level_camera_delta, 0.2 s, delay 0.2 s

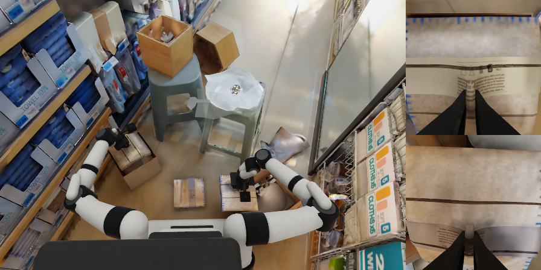R 183 1059 396, 0 99 -14, -100 0 -2, 9. L -387 1068 633, 23 96 17, 60 0 -80, 9. Camera 1359, 1 84 55, 100 -1 0

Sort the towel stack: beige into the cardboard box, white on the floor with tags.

R500500500500500500491 L501537500500500500491
